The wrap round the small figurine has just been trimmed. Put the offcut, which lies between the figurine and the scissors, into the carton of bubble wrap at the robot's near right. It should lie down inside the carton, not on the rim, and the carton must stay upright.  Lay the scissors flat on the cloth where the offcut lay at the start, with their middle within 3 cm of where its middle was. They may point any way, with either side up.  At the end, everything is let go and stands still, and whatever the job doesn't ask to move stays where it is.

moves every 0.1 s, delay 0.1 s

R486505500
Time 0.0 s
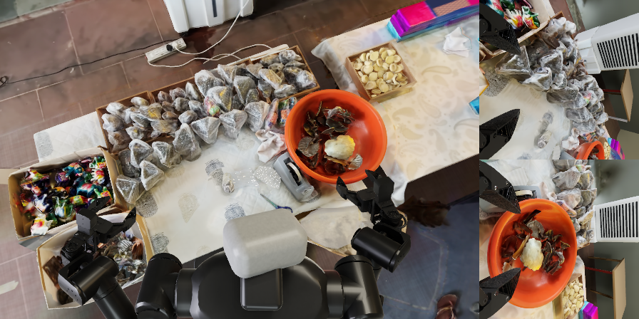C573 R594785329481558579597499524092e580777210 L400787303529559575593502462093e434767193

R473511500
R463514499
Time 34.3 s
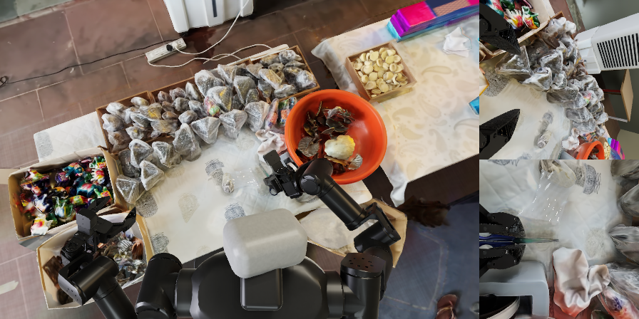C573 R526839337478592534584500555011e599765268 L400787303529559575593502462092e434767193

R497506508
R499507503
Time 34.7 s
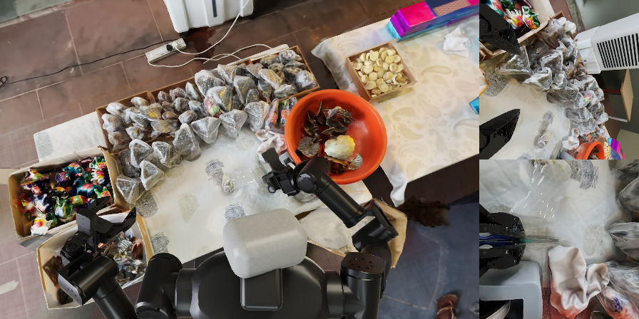C573 R526841339479592534585500553011e598764269 L400787303529559575593502462092e434767193

R499506499
R499506499
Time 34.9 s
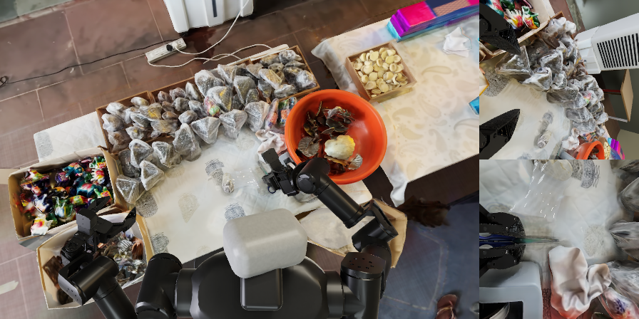C573 R526842339479592534585500553011e598764269 L400787303529559575593502462092e434767193

R499507499
R500505499
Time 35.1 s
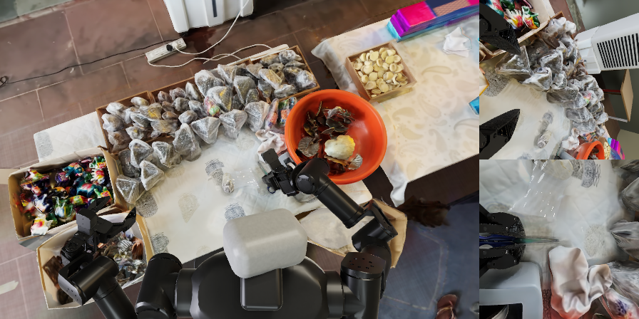C573 R526844339479592534585500553011e598764269 L400787303529559575593502462092e434767193

R499502498
R499501499
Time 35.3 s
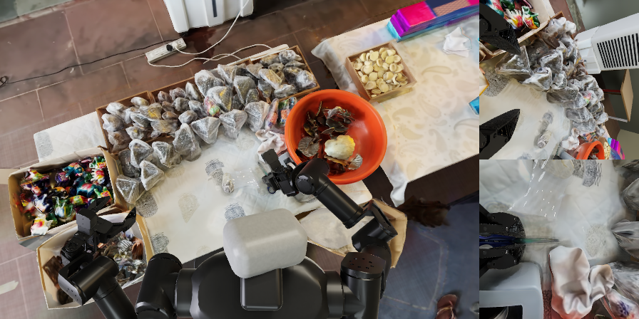C573 R526844339479592534585500553011e598765269 L400787303529559575593502462092e434767193

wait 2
R499501499500500500514
R500501499500500500514
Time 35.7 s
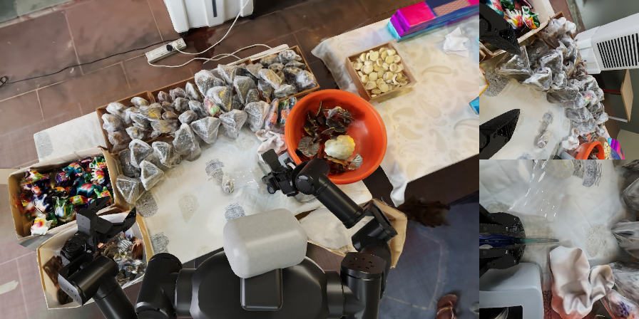C573 R526844339479592534585500553012e598765269 L400787303529559575593502462092e434767193

R500501499500500500512
R500500500500500500505
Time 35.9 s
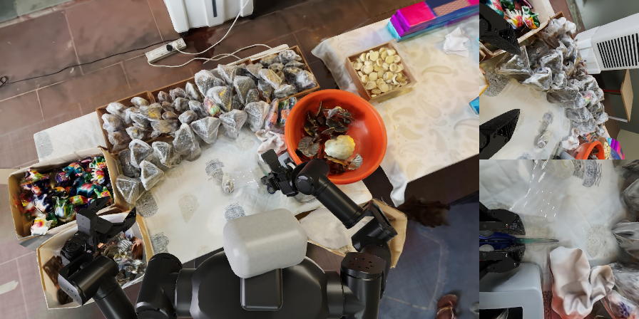C573 R526844339479592534585500553023e598765269 L400787303529559575593502462092e434767193

hold
hold
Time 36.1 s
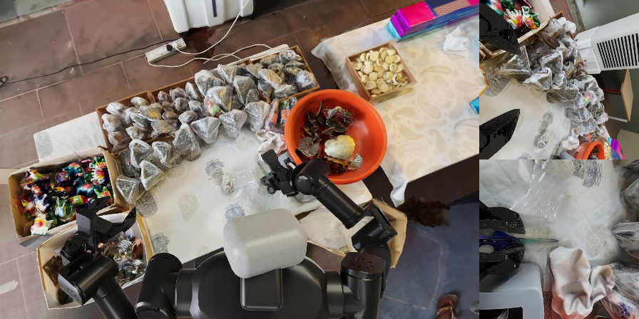C573 R526844339479592534585500553023e598765269 L400787303529559575593502462092e434767193

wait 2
R500490500
R500480500
R501468496501500501517
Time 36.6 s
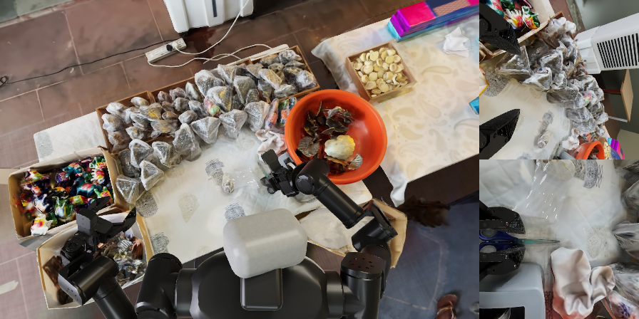C573 R526841338479592533584500554023e598764269 L400787303529559575593502462092e434767193

R503463490501501501517
R503462485500501500533
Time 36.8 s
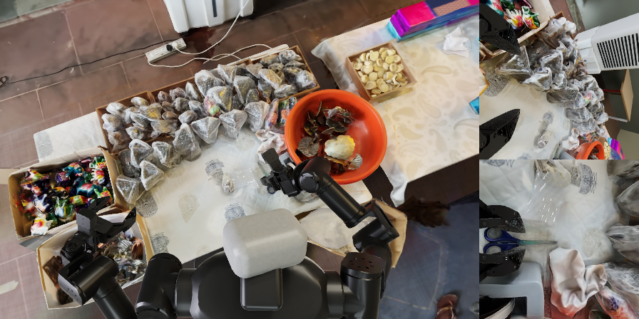C573 R526834336479592534585500553035e599764268 L400787303529559575593502462092e434767193

R502462484500500500525
R500477492501500501517e509494501
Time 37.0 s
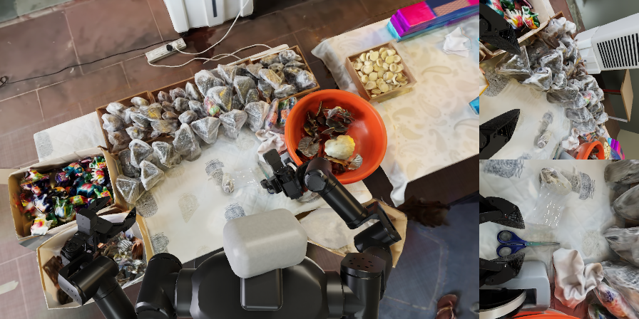C573 R526826332479592533585500553054e600764267 L400787303529559575593502462092e434767193

R501493499501500501507e508494502
R502500500
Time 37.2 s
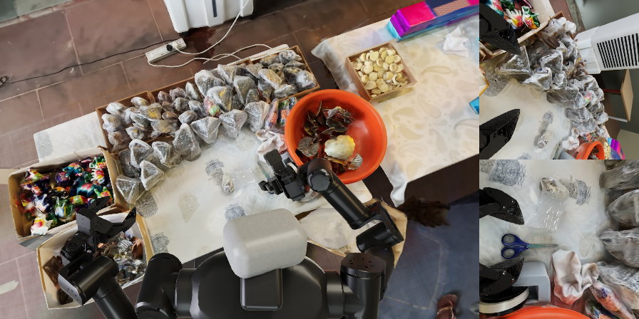C573 R527824332478592534585500553059e601763267 L400787303529559575593502462092e434767193

hold
hold
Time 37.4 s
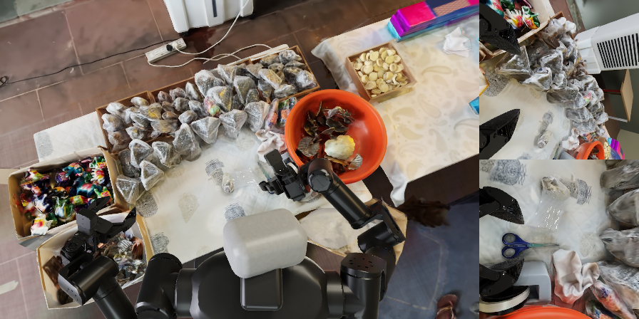C573 R527824332478591534585500553060e602763268 L400787303529559575593502462092e434767193

hold
hold
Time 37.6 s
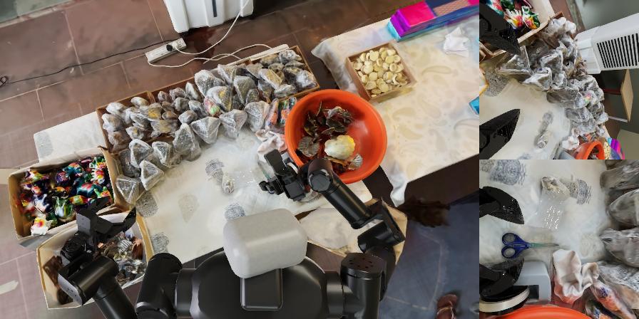C573 R527824332478592534585500553060e602763268 L400787303529559575593502462092e434767193

hold
hold
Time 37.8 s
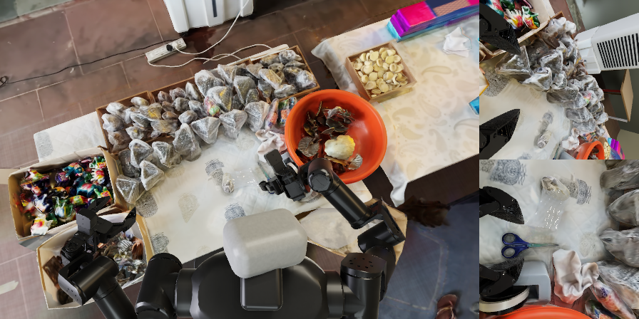C573 R527824332478591534585500553060e602763268 L400787303529559575593502462092e434767193

hold
hold
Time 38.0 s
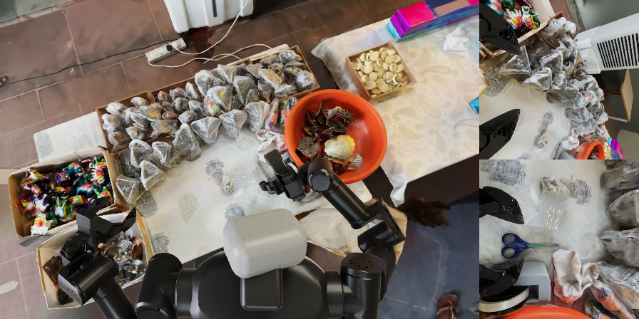C573 R527824332478591534585500553060e602763268 L400787303529559575593502462092e434767193

hold
hold
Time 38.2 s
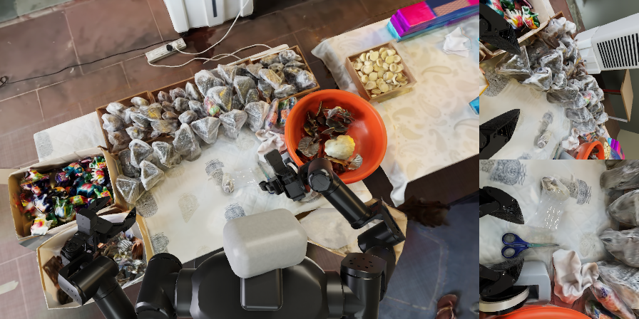C573 R527824332478591534585500553060e602763268 L400787303529559575593502462092e434767193

hold
hold
